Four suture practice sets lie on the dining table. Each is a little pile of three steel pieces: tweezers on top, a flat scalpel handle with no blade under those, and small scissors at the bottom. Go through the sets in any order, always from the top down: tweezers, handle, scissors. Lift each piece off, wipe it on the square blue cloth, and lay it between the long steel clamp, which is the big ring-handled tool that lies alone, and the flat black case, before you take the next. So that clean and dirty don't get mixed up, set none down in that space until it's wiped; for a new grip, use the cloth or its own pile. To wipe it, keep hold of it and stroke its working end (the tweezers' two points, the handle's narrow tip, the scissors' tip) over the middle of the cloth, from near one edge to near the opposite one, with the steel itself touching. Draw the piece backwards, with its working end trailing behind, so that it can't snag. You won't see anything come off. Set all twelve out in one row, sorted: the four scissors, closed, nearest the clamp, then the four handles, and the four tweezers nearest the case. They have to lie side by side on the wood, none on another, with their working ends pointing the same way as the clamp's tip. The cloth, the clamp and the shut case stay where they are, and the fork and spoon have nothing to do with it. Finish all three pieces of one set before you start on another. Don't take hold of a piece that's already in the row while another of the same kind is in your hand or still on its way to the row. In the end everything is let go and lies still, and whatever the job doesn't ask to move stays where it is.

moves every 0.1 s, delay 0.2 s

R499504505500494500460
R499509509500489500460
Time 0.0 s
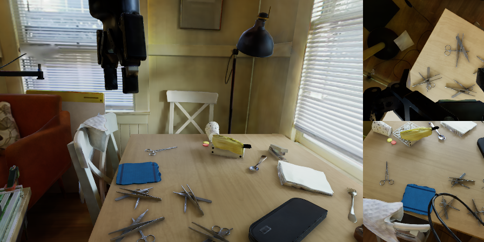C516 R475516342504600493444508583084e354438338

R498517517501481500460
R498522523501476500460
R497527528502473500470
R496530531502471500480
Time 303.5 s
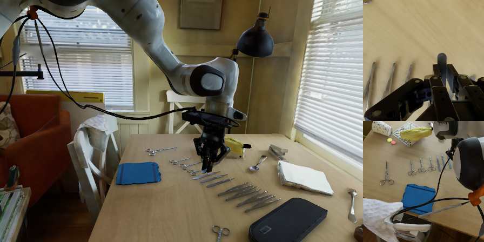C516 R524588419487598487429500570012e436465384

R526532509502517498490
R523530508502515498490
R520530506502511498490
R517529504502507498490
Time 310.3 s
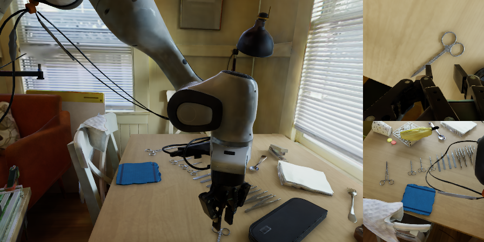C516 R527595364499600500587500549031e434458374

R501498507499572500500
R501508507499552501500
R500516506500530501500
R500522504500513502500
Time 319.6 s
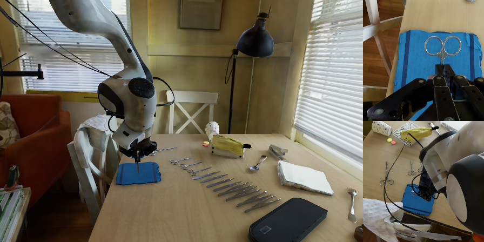C516 R461593445485584552597502525004e410444381

R505503498
R503502499
hold
hold
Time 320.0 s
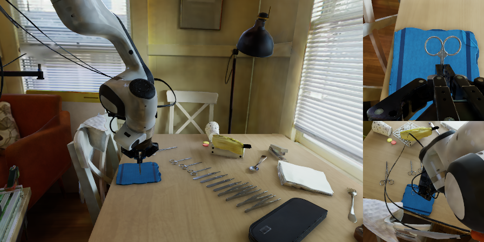C516 R462594445487585551597501524004e411445382

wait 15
R499501500
R499502499501500500495
R499504499
R499505499502499501495
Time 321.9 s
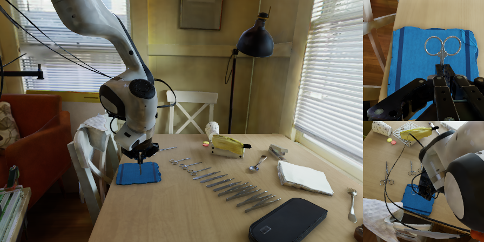C516 R463594445487585551597500524004e411445382

R498507499
R497508499
R497509500
R496509501502499502495
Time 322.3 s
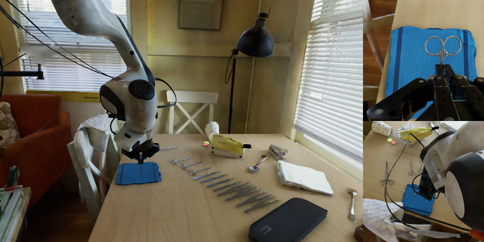C516 R463594444488585552597499524004e411445382

R497509502503499502495
R497509502503499502495
R498509502503499503495
R498509503503500503495
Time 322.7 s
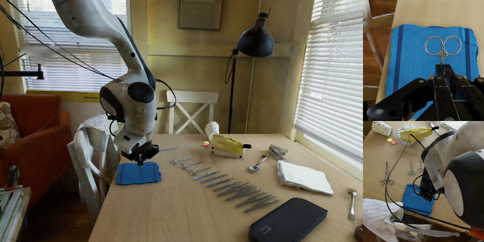C516 R463596444488584553597499524004e412446383

R499509504503500502495
R499509504502499502495
R499509505502499502495
R499509505503499502495
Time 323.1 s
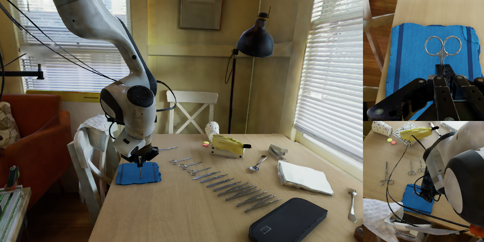C516 R463597444488583554597499523004e413446383

R500500500500500500495
R500500500
hold
hold
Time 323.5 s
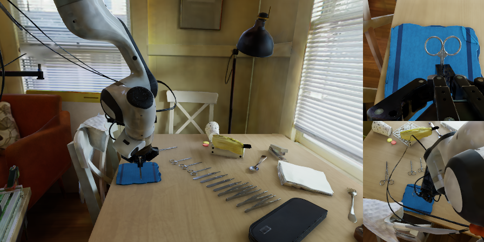C516 R463597444488583555597498523004e413447383

R498502501
R497504501
R496505502
R495506503
R496507504
R496508504500499500495
R497509503
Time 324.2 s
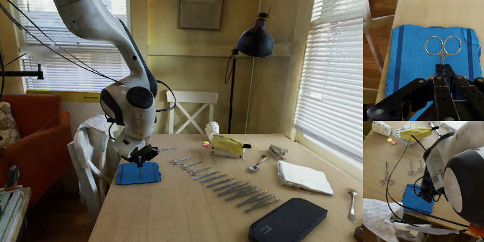C516 R462597445488583555597499523004e413447383

R498510502
R500500500
R500500500500500500495
hold
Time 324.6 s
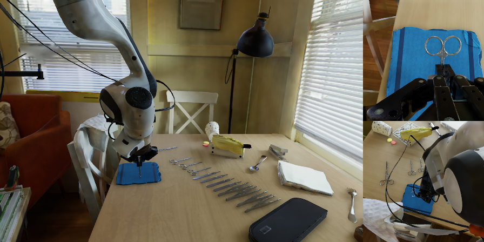C516 R462597445488582555597498524004e413447383

hold
R499502501
R498504501
R496505502
R495506503
R495507504
R496508504
R497509503500499500495
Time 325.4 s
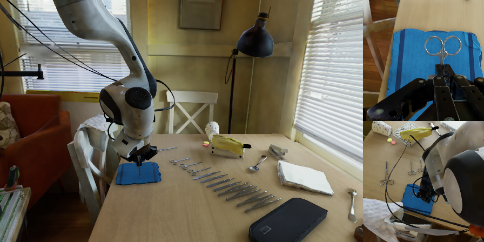C516 R461597446488582556597498523004e413447383

R498510502
R498511501
R500500500
R500500500500500500495
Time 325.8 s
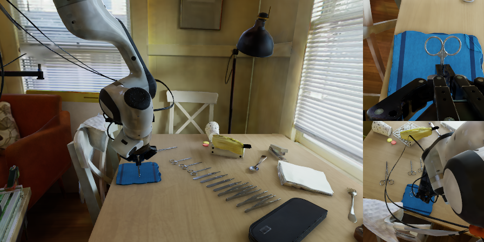C516 R461597447488582557597498524004e413447384

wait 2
R499504504
R498507508
R496508516
R494510523
R493511527
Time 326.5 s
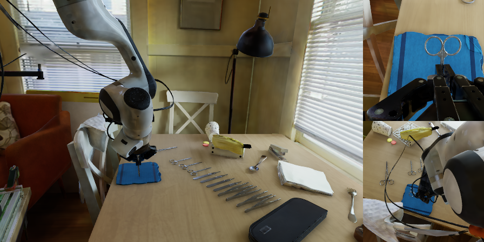C516 R460597448488581557597497524004e413447384

R493511528
R492511529
R492511528
R491512528
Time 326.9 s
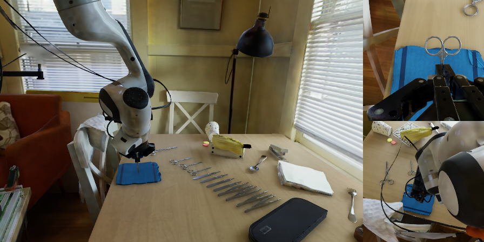C516 R458597455488581558597497524004e413448386

R490512528499502501495
R489512528
R489512528
R488512528
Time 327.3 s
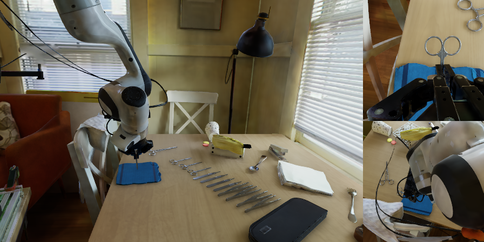C516 R455597462488580558597496525004e412449389

R488512528498502502495
R489512525498502502495
R490513521498502502495
R491499519498502501495
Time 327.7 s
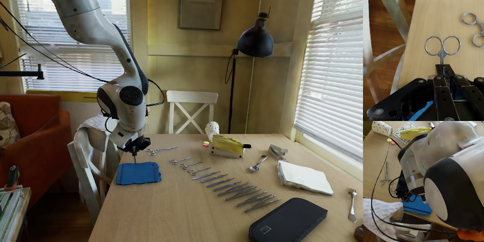C516 R452597470488580559597496525004e412450392

R491486518498502501495
R497477514497496501495
R502470509495490500495
R509475505494484499495
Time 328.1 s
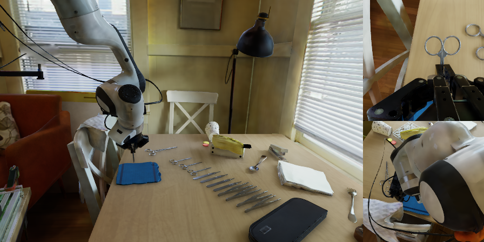C516 R449596475487580559597497525004e411451393

R512482504493479499495
R515492503493476500495
R518499502492475500495
R520504503491475499495
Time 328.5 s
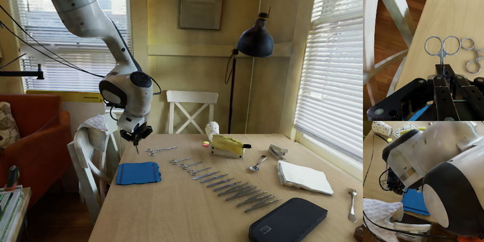C516 R452589478481584552591495542004e410449391

R521509505491474498495
R521511507491474498495
R521512508491474498495
R522512508491473497495
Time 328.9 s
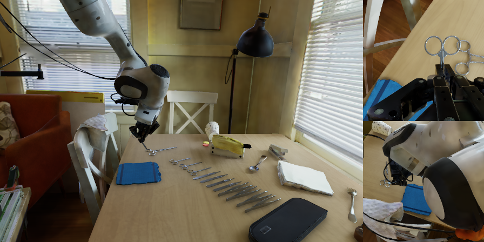C516 R459586479473587541576494564004e412451392

R523512507491473496495
R524512507492472495495
R524512506492471495495
R525511505492470494495
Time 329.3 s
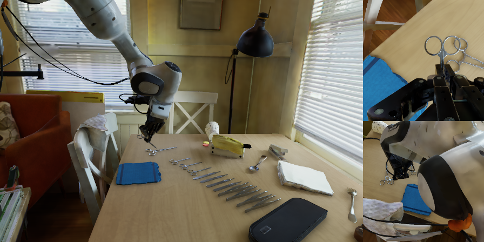C516 R465587481469591528558495581004e416456397

R525511505493470494495
R526511505493470494495
R525511505493471493495
R526510504494471493495
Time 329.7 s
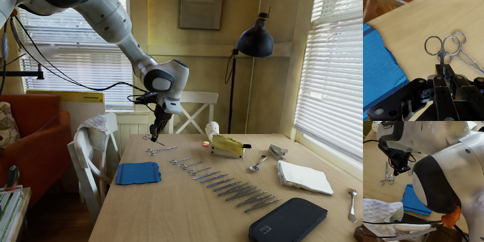C516 R472587483470594516533495594004e419462401

R526510504494470493495
R526509503495470493495
R527509503495470492495
R527513503495471492495
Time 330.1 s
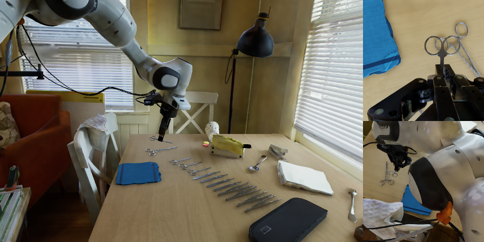C516 R479587485474596507506495600004e422468404

R526516503495471492495
R525523503496471492495
R524529503497470492495
R520533502497473493495
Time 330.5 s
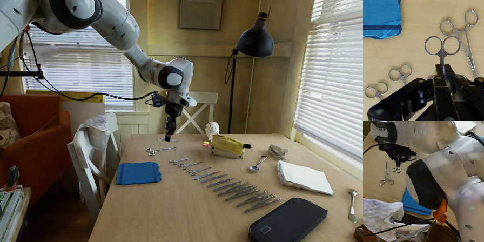C516 R486589487482598501479495598004e424473407

R517534503498477493495
R513531503498483494495
R509527503498489496495
R506523502498493497495
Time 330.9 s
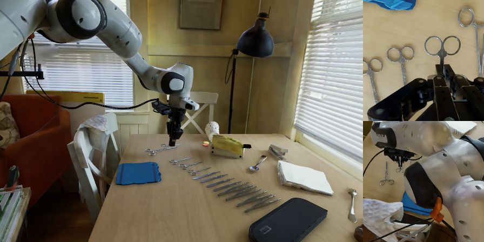C516 R491595487488599498456497590004e425478409

R504520502498495498495
R504518501498496498495
R503515501497497498495
R503515501497497498495
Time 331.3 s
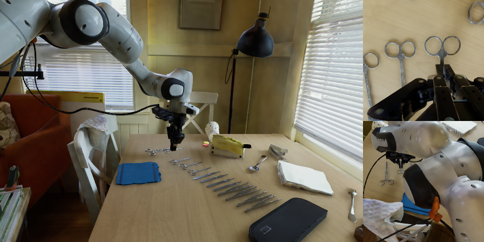C516 R492600488489599497451497587004e426481411

R503516501498497498495
R503515501498497498495
R502515501498497498495
R502514500497497498495
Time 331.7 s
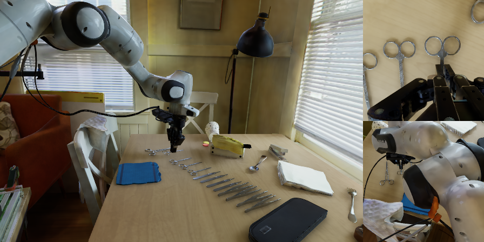C516 R492602488490599497451497587004e426482411

R502511501497497499495
R502510501498497499495
R502509501498497499495
R501509500497497499495
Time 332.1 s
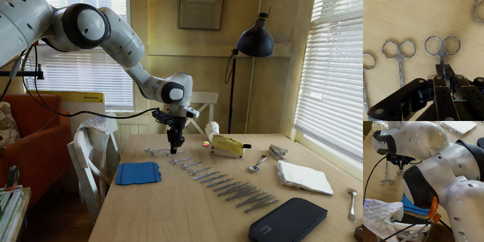C516 R492604488490599497451497587004e427483411

R501508500497498499495
R501508500498498499495
R500506499
R500502499
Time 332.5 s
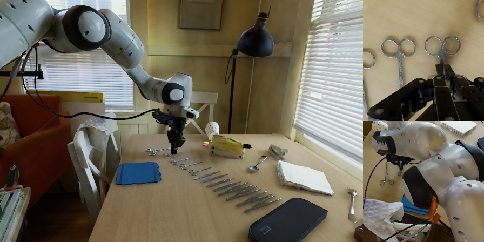C516 R493605488491600496449498586004e427484412

hold
R500498499
R499498498
R499499498
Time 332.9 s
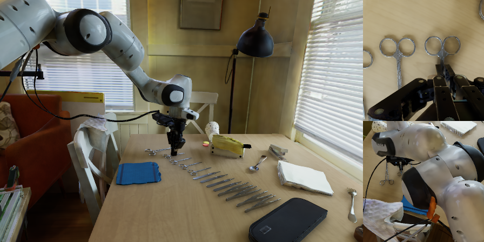C516 R493606488491600496449499586004e427486412

R499499498
R499499498
R499499498
R499499498
R500499499
R500498499
R500498499
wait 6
R499499499500500500520
R499499499500500500520
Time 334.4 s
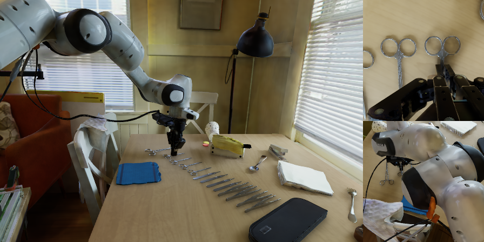C516 R493606488491599495448500586004e427486412

R499500499500500500519
R499500499500500500509
hold
hold
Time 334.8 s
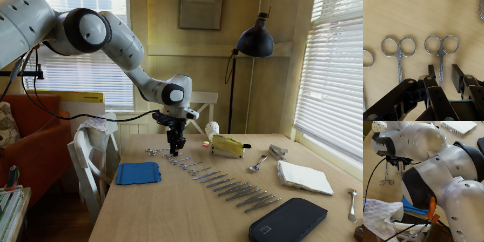C516 R493606488491600495448500586024e427486412

hold
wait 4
R500493500
R500486500
R500476500
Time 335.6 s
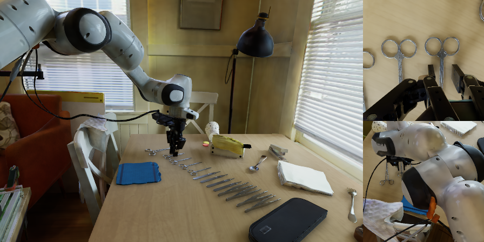C516 R493606488491599495448500586024e427485412

R499468500
R499455499
R499444499
R499439498
